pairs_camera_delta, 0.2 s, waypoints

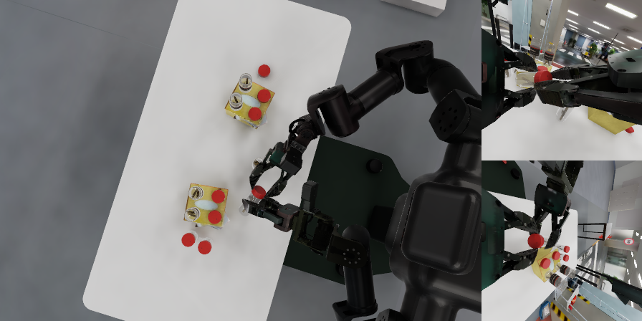R 57 91 1224, -49 71 50, -85 -52 -10, 41. L 22 121 1253, -81 -31 50, 56 -17 81, 38. Camera 1372, 0 -7 -100

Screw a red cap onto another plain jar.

R: position x=-1 y=-1 z=-4 rotation rx=-13.7 ry=+19.0 rz=+14.3 grip=-4 | L: position x=+0 y=-1 z=-2 rotation rx=+0.1 ry=-0.3 rz=-0.1 grip=-15
